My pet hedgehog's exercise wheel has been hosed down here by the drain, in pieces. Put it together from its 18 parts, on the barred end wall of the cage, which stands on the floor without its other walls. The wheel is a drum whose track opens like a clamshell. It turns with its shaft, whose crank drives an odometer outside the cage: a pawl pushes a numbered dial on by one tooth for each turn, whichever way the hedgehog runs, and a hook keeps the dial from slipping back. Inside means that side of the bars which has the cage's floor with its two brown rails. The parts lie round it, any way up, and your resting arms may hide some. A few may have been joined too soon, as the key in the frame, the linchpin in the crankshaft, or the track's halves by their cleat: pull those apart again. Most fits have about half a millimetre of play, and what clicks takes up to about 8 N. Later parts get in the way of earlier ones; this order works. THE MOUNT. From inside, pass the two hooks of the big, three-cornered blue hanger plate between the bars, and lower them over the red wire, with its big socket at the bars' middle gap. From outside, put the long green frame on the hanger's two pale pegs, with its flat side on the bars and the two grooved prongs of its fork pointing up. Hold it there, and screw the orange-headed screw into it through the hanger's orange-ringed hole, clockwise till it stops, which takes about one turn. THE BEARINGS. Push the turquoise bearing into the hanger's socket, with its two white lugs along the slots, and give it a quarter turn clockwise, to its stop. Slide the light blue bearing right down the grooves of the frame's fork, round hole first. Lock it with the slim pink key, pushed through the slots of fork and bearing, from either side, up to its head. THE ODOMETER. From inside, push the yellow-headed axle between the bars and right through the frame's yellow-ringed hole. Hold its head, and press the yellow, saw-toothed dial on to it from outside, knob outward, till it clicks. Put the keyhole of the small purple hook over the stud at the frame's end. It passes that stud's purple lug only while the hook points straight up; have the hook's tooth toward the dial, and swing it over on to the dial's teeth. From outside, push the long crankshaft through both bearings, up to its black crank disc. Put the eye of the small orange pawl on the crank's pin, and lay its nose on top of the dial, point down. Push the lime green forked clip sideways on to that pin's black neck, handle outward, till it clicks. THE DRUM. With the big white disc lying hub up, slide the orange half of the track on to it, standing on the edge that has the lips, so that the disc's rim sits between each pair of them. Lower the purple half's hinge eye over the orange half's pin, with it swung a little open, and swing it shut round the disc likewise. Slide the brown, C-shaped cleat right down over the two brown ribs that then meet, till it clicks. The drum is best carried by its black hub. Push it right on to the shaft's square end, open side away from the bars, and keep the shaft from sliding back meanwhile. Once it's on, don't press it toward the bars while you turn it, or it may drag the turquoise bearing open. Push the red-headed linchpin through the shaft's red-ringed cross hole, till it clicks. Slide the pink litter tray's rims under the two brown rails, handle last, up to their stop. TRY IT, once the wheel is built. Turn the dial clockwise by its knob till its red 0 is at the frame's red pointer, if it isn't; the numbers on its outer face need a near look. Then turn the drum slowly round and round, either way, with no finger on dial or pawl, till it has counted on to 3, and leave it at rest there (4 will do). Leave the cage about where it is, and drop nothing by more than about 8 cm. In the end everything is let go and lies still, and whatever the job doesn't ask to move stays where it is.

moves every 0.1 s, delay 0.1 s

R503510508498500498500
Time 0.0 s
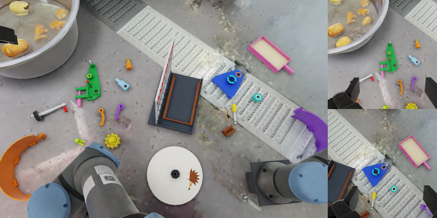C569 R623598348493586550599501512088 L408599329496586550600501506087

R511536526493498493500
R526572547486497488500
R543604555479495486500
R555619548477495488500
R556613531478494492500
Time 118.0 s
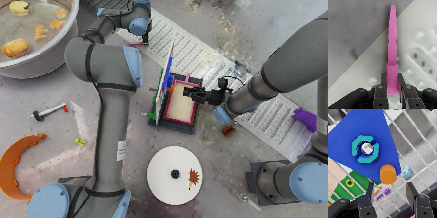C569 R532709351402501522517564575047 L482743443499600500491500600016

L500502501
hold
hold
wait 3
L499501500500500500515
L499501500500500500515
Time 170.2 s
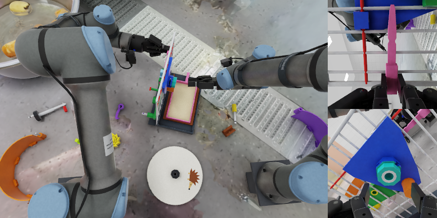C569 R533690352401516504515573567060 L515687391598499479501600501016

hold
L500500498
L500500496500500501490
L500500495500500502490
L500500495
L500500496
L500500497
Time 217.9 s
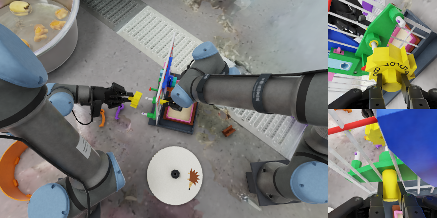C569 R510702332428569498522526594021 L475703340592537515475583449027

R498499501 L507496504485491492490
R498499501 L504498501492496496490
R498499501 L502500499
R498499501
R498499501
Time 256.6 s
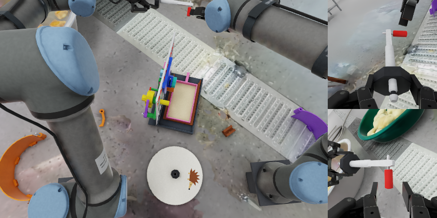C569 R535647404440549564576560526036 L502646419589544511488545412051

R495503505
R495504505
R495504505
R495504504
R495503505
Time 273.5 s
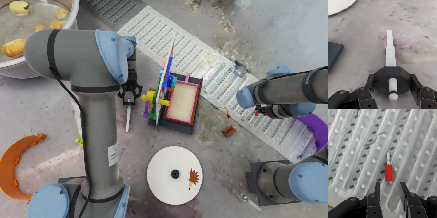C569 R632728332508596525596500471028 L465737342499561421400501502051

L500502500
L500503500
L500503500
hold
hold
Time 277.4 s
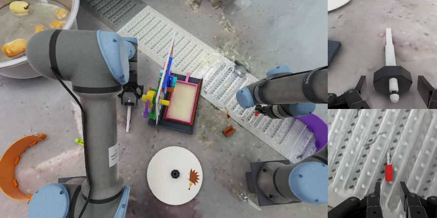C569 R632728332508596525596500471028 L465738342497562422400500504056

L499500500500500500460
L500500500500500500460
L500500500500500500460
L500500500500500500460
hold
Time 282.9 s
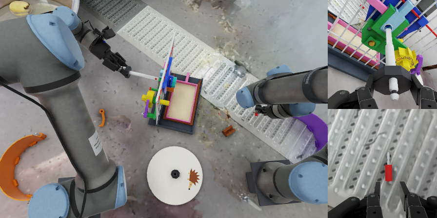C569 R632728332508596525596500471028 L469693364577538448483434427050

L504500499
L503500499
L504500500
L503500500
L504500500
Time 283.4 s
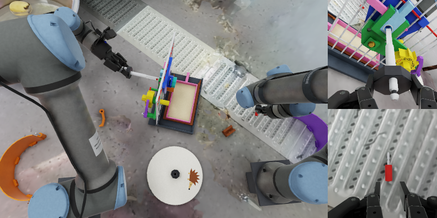C569 R632728332508596525596500471028 L471693363577538448483434427050

L503500499
L504500499
L507500498
L511500498
L514500497
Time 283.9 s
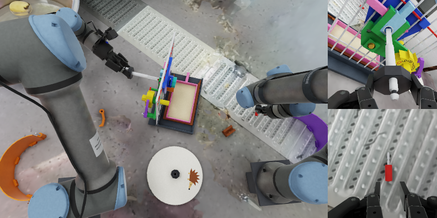C569 R632728332508596525596500471028 L473693362577538448483434427050

L514500497
L514500497
L513500498
L510499498
L507499499
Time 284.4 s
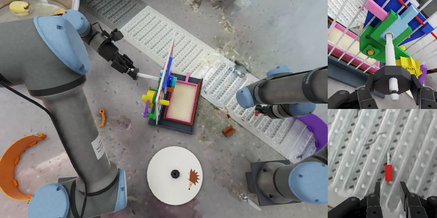C569 R632728332508596525596500471028 L479693361577538448483434427050

L505500499
L505500499
L507500498
L510500498
L512500498
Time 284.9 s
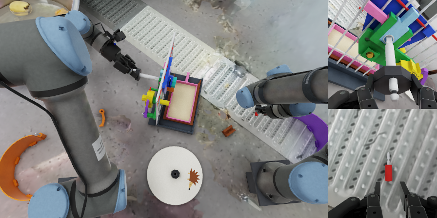C569 R632728332508596525596500471028 L482693361577538448483434427050

L512500498
L509500498
L507500499
L505500499
L505500499
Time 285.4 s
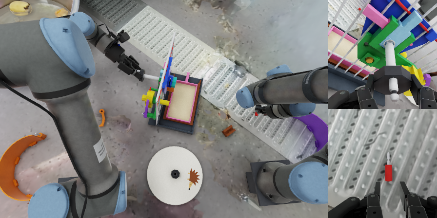C569 R632728332508596525596500471028 L485693360577538448483434427050

L507500498
L509500498
L511500498
L511500498
L511500498
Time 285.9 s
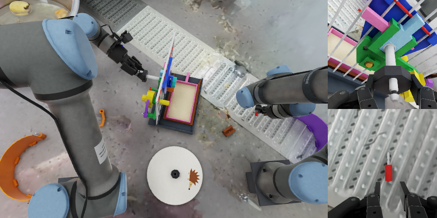C569 R632728332508596525596500471028 L489693359577538448483434427050

L511500498
L511500498
L511500498
L509500498
L506500499
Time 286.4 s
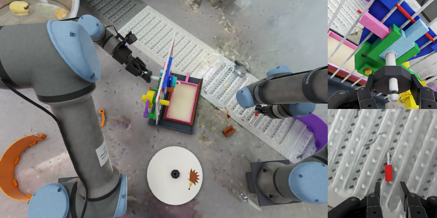C569 R632728332508596525596500471028 L494693358577538448483434427050

L505500499
L504500499
L507500498
L508500498
L509500498
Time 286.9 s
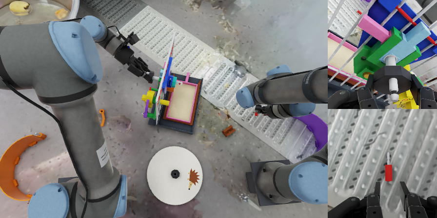C569 R632728332508596525596500471028 L496693357577538448483434427050

L505500499
L505500499
L505500499
L506500499
L506500499
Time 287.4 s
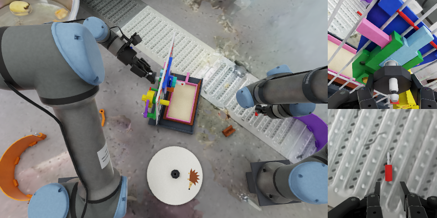C569 R632728332508596525596500471028 L498693357577538448483434427050

L505500499
L504500499
L504500499
L504500499
L504500499
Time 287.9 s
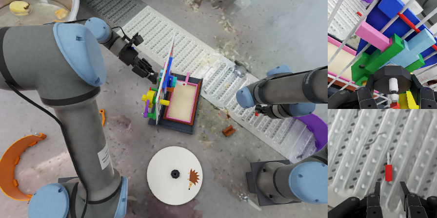C569 R632728332508596525596500471028 L500693357577538448483434427050

L503500499
L504500499
L504500499
L504500499
L503500499
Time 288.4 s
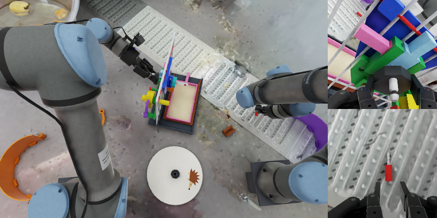C569 R632728332508596525596500471028 L501693356577538448483434427050

L503500500
L502500500
L503500499
L503500499
L503500499
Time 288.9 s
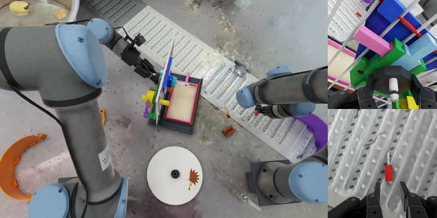C569 R632728332508596525596500471028 L502693356577538448483434427050

L503500499
L502500500
hold
hold
hold
L501500500500500500515
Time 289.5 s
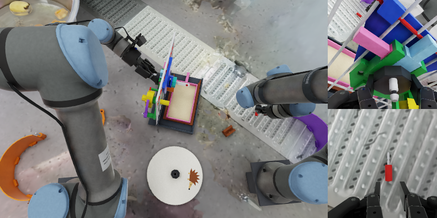C569 R632728332508596525596500471028 L503693356577538448483434427050

L501500500500500500515
L500501500500500500515
L500501500500500500510
hold
hold
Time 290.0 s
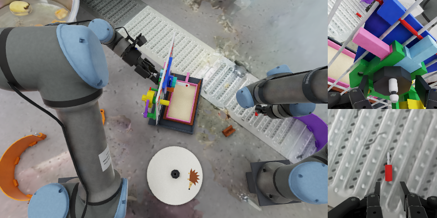C569 R632728332508596525596500471028 L503693356577538448483434427065

hold
L492503500507502499500
L474510502523508498500
L458516504537514498500
L460514505535514499500
L478507503518508500500
L493501501505502500500
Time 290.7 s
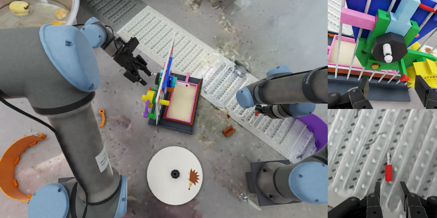C569 R632728332508596525596500471028 L490698357570555455470467411065

hold
hold
hold
L498501499501501500500
L494506498505503500500
L487515495511507500500
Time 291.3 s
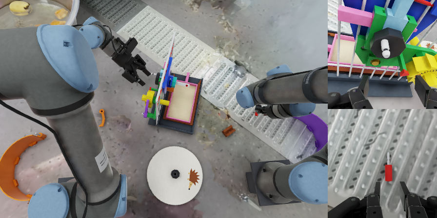C569 R632728332508596525596500471028 L490699357570556456469468411065

L480523493516510500500
L473529491520514501500
L467534490524517502500
L463537488527520503500
L459538487529523503500
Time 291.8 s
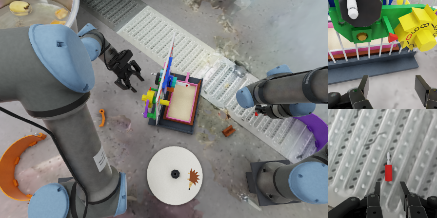C569 R632728332508596525596500471028 L478712353559571462450496414065

L455538487529525505500
L452535487529527507500
L450532486528528509500
L450527485526529510500
L450522485524528512500
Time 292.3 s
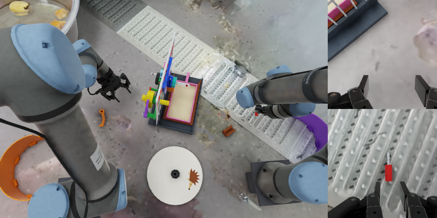C569 R632728332508596525596500471028 L456728347537590478418520446065

L452516484522527513500
L454510484519526514500
L458506484516524514500
L463502485513522513500
L468499485510518512500
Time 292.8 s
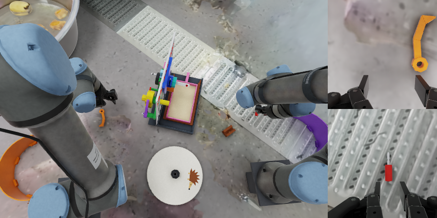C569 R632728332508596525596500471028 L437733340511599496401510488065

L474496487507515511500
L480496490505510509500
L488497494503507505500
L494499498502503502500
hold
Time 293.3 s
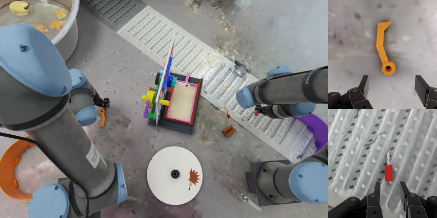C569 R632728332508596525596500471028 L429731335499600502400499504065

hold
hold
hold
L501506498499501500481
L502512497500502500481
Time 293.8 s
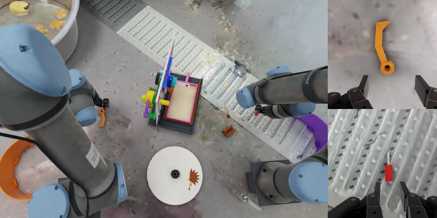C569 R632728332508596525596500471028 L429732336499600503400499504065

L503516497500503500482
L503516497500503500500
L503510498
L501509500
L501508501
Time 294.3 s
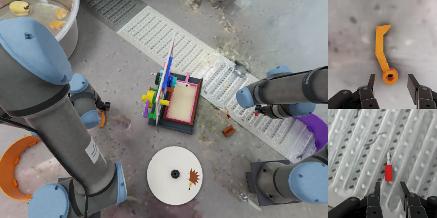C569 R632728332508596525596500471028 L430737334499600502400499507046

L500511501
L500510501
L500510502
L500510502
L500507501
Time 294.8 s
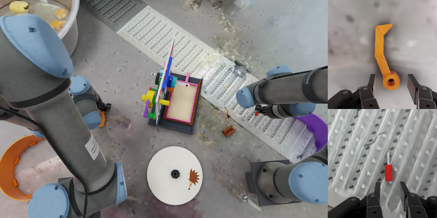C569 R632728332508596525596500471028 L430742334499600502400499507046

L501503501
L501500501
L501500500501501500460
L500500500501501500460
L500500500500501500460
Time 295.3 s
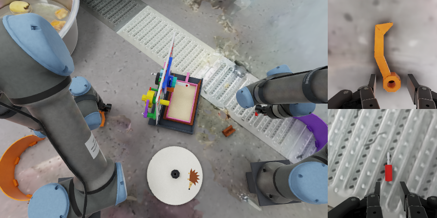C569 R632728332508596525596500471028 L430743334499600503400499508031

L500500501500500500470
L500500500500500500476
L500500500500500500476
L500500500500500500476
hold
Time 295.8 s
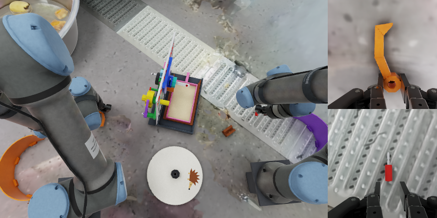C569 R632728332508596525596500471028 L430743335500600502400499508024

hold
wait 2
L500495500
L500490500
L500486500
L500485500
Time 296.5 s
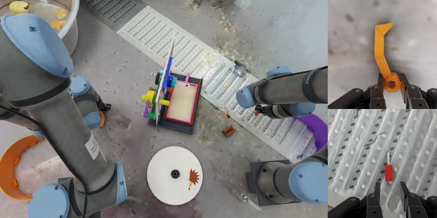C569 R632728332508596525596500471028 L430740335499600502400499508024

L500485500
L500485501
L500491501
L500496501
hold
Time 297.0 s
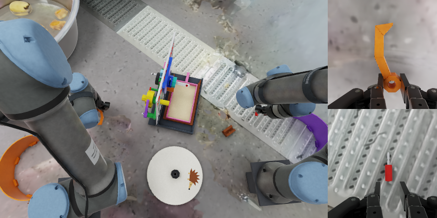C569 R632728332508596525596500471028 L430736335499600503400499508024

hold
L501500501499501499490
L505501502498503496490
L511502503496505492490
L516502505495507488490
L520499506493509485490
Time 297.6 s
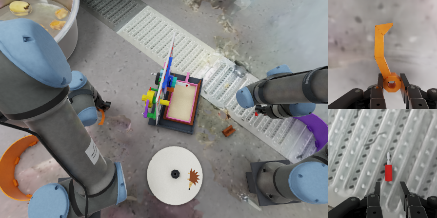C569 R632728332508596525596500471028 L433736335508600498401508513024

L523495507493511481490
L525490508493511479490
L526485510495510477490
L526479512496509476490
L524474513497507476490
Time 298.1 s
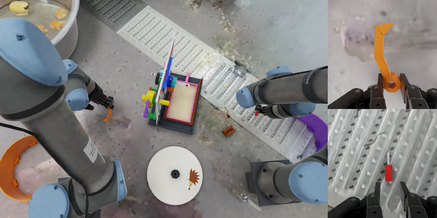C569 R632728332508596525596500471028 L445732339538591485413541526024

L521471513498506478490
L517470513499504480490
L514472512500502483490
L509477511500501487490
L506485507500500493490
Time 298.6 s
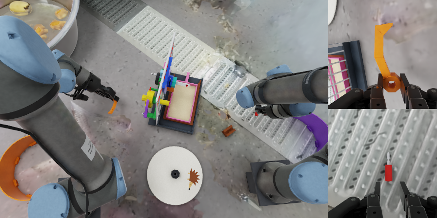C569 R632728332508596525596500471028 L453720344563575480431565530024

L501493504500500497490
hold
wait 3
L502499500500501499490
L507497500499502496490
L515494500498503492490
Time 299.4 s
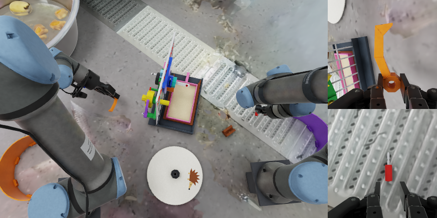C569 R632728332508596525596500471028 L454718345565573480434568531024

L523491500497504487490
L530486500496505483490
L534482502496505480490
L537477504495504479490
L538474507495503478490
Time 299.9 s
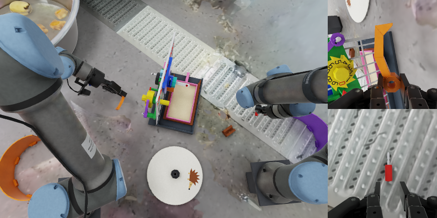C569 R632728332508596525596500471028 L467711346580552471456584530024

L537471510494501477490
L536471514494499478490
L534471517494497479490
L531472520495496481490
L528475521495495483490
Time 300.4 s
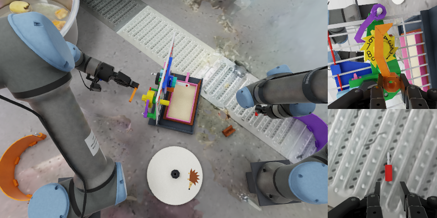C569 R632728332508596525596500471028 L482698353593520470486597522024

L524478521495495486490
L521483520495495489490
L516487518496495491490
L513491514497496494490
L508495508498497496490
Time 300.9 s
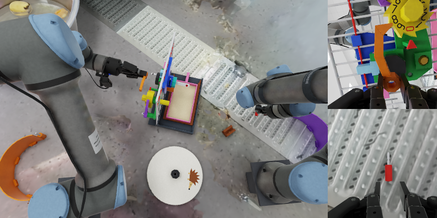C569 R632728332508596525596500471028 L490690362597502477502599515024

L504498503
hold
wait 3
L502500499
L503500499499499498490
L505500499499499497490
